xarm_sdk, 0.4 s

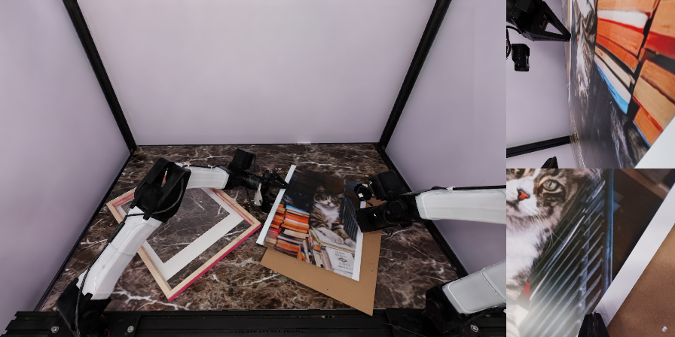R 289 -326 22, 44 9 -89, 18 -98 -1, 0. L 411 -86 36, -16 -94 -31, -2 32 -95, 59. Camera -177 16 671, 75 1 -66, 0 -100 -1
right.set_servo_cartesian([288.9, -325.6, 22.3, -179.3, -26.7, 10.0])
right.set_gripper_position(0)
left.set_servo_cartesian([410.6, -85.7, 36.0, -108.1, -4.1, 171.6])
left.set_gripper_position(555)

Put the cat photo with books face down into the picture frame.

right.set_servo_cartesian([289.0, -325.5, 22.3, -179.2, -26.7, 10.0])
left.set_servo_cartesian([418.9, -74.1, 48.5, -104.7, 1.8, 171.9])
left.set_gripper_position(0)
